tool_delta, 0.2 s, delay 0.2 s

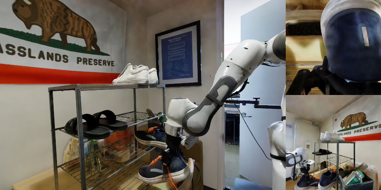R 123 388 679, -14 99 9, -62 -1 -79, 80. Camera 608, 0 5 100, 100 3 0

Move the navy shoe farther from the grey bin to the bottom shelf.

R440498549498496500461
